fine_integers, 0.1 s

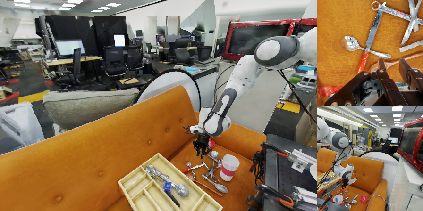R 487 -38 183, -8 25 -96, -96 25 15, 28. Camera 335 585 903, 54 -68 -49, -79 -61 -3
48744,-3769,18283,-18247,24155,3885,2785

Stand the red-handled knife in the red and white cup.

51552,-127,16656,-17147,26614,1603,2792
